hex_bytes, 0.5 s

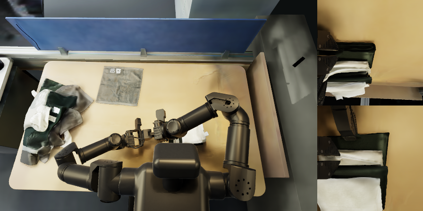R 100 1121 222, 35 93 3, 93 -36 10, 9. L 53 1168 250, 89 44 13, 44 -90 6, 9. Camera 1200, 0 93 36, 100 0 0

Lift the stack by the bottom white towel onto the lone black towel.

80086476D89A7FF804FFF7E18879017DA7FE805FFF
